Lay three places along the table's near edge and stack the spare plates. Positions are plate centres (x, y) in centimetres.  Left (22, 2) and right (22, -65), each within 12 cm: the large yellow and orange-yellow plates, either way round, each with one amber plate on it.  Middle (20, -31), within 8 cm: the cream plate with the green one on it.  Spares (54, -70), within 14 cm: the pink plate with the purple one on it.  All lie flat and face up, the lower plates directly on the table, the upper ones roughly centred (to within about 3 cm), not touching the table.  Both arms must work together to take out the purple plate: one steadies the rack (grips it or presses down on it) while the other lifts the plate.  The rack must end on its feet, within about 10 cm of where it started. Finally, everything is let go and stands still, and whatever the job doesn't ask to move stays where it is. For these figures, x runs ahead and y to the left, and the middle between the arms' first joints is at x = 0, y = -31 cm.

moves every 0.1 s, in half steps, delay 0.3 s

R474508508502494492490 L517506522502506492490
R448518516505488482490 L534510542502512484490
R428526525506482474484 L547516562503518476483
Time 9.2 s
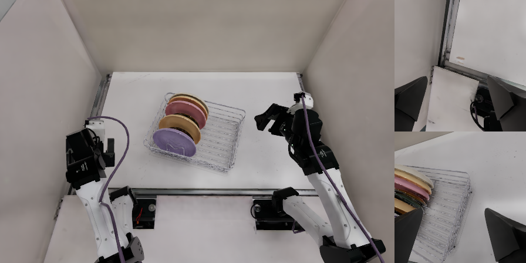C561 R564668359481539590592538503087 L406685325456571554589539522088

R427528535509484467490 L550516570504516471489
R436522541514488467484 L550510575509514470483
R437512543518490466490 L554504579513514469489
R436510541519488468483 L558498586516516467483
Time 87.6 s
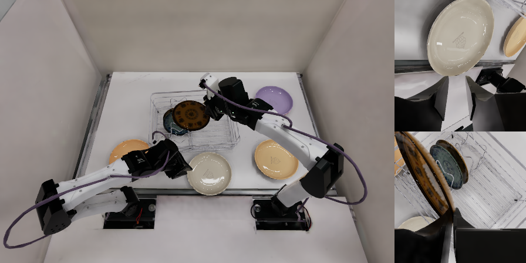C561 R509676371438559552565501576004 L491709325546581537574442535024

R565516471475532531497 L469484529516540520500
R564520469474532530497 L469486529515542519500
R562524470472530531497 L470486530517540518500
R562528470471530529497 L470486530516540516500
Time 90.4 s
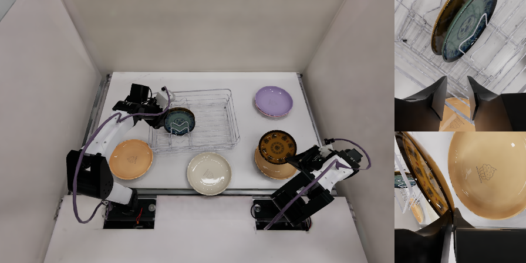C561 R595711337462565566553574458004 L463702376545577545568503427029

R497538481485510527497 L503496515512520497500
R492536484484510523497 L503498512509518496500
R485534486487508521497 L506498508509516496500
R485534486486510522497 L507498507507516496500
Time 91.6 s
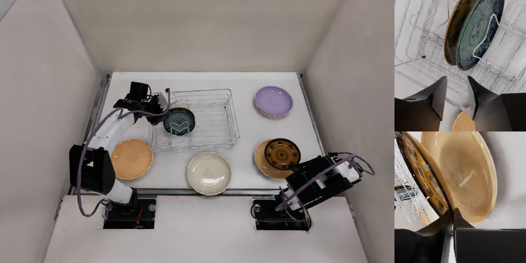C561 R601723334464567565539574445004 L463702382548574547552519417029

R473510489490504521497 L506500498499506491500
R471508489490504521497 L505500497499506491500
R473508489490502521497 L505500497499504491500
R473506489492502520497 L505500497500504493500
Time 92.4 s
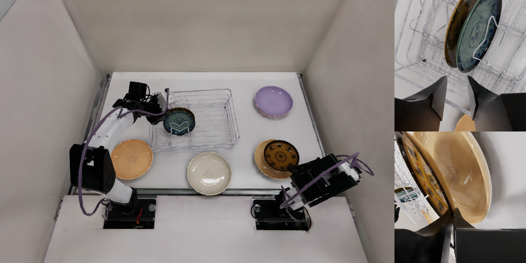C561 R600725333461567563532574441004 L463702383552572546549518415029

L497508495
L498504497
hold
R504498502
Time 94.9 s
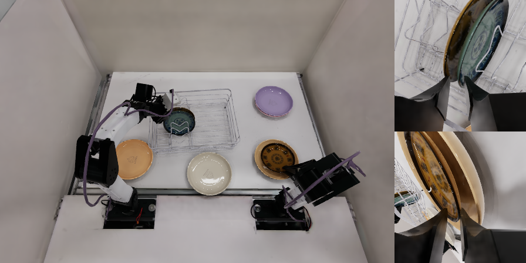C561 R598731334462568563528573438018 L467708387552572546550518415020

R499420484496492498500 L510512508501496502487
R491428487494492502523 L506510508501496502493
R489436488492494503523 L506512508
R490444490493496504538 L506512508
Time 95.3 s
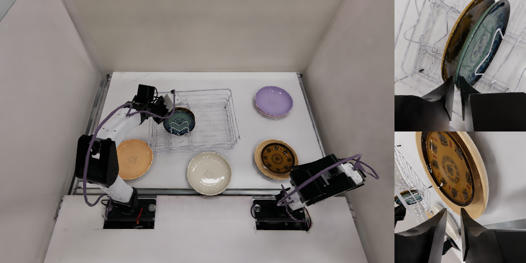C561 R602723331464567565528574438019 L468709388551571548551520416007

R492446488492496503523 L506512508
R496446491494496502538 L504494502509496503497
R497446492493496500524 L504474495518498505497
R499464491494496499516 L502450492522498504497
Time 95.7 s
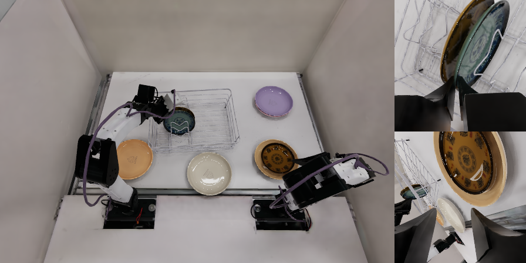C561 R601711331463567564529574439056 L468709388551571548552519417004

R497480492494496499500 L500428490522500504497
R496494491494496499500 L499404496521500503497
R500498493494496499500 L498386501522502500497
R503500493495496496500 L499372503522504500497
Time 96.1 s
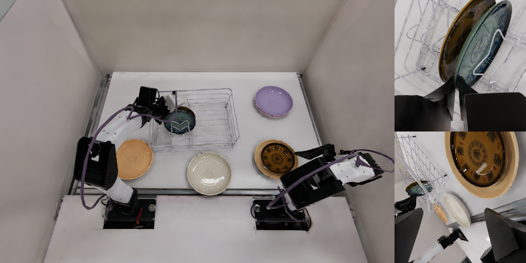C561 R601704331462567564529574439086 L469708388549570552553524418004

R506500494495496496500 L502364503521504498497
R507500496497498495500 L501372494514504500497
R505500497 L501386487510504500497
L501404480506504501497
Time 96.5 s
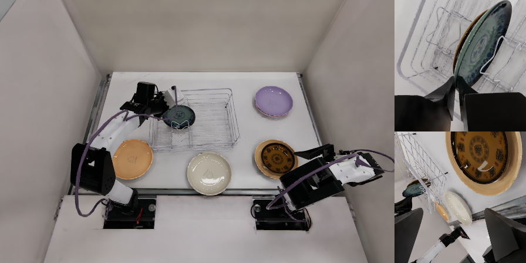C561 R600704330461567563527574438086 L468699389547566558553531421004

L500430476503506501497
L499438474
L499440477503506501497
L500436478504504499497
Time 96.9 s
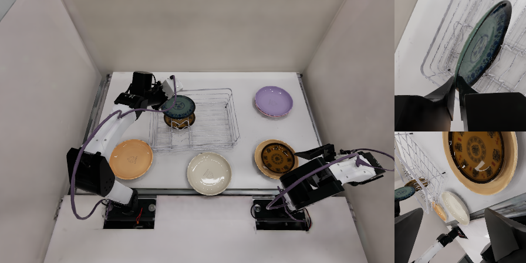C561 R601704330462569561530572437086 L469684391547563562554535423004

L502436482507504500497
L502442482506504498497
L502444482506504498497
L500442483506504498497
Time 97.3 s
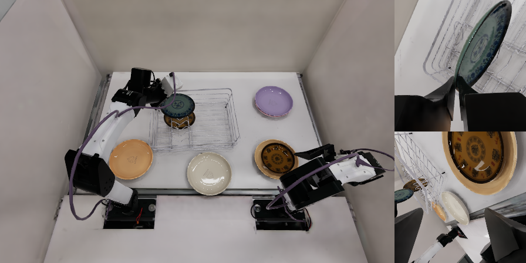C561 R601704329462569561530572437086 L469681390547564561553535423004

L502440484506504498497
L502448484506504498497
L502458484506504498497
L502468484504504499497
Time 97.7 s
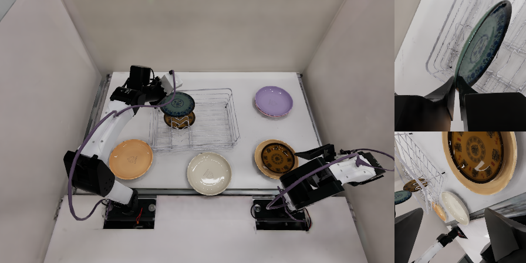C561 R601704329462569561530572437086 L469677389547564561553535423004

L502468484504504499497
L502468484504504499497
L503468486504506499497
L502468489506504498497
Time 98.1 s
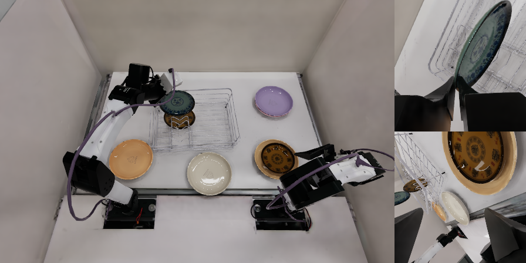C561 R601704329462569561530572437086 L469675389547563562553535423004

L502470492506504498497
L502480492505504497497
L504488495
L503498498
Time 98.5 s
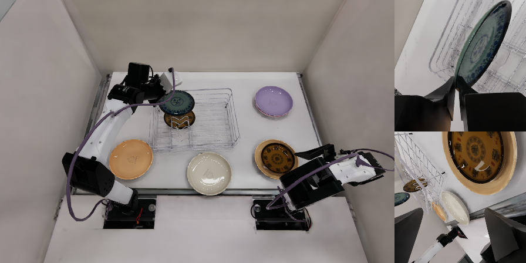C561 R601704329462569561530572437086 L468673388547563562553536423004

L504504499
L503506501
L503506501
L501506502
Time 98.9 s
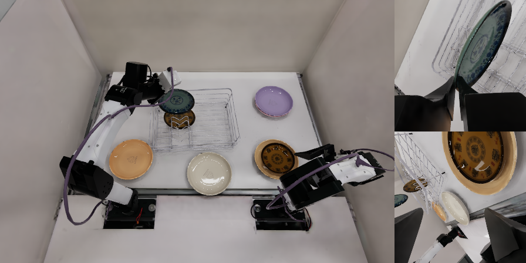C561 R601704329462569561530572437086 L468670387548562563552538423004

L501506502
L499506503
L499506503
L499506503
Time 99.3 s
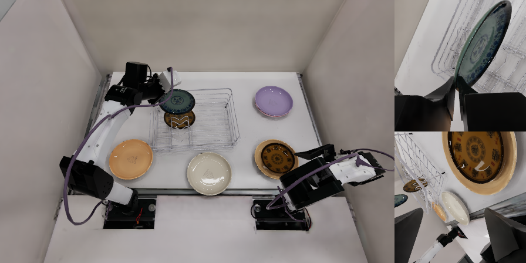C561 R601704329462569561530572437086 L469670387549561562551537423004

L501506502
L511512478489492491497
L520520455480482482497
L529526432470474474497
L530518419469468468497
L524508418469462468497
L518512420464460469497
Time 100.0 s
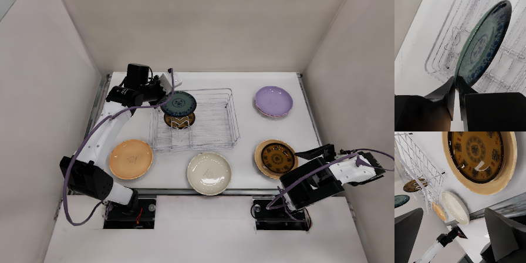C561 R601704329462569561530572437086 L470672385550562560553533422004

L518520423461458471497
L519530424458458473497
L516538424456458474497
L516538424454458475497
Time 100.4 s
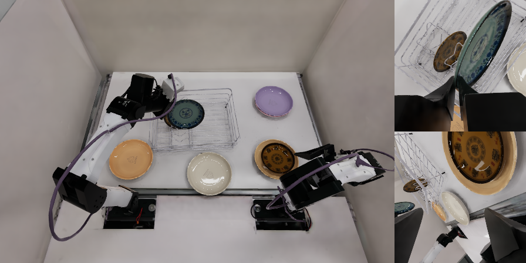C561 R601704329462569561530572437086 L477674373553563557565513425004

L514538425454458475497
L517538426456458474497
L517544426456458474497
L517546426457458476497
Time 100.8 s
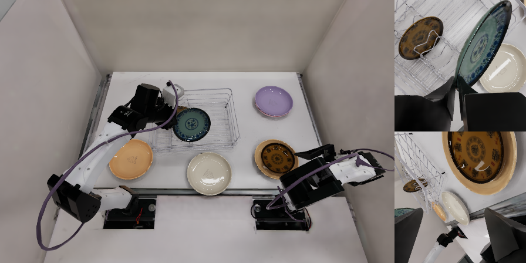C561 R601704329462569561530572437086 L482678360555566551576487436004

L521544431462458475497
L522542437464458476497
L526542442469458475497
L527540448470458474497
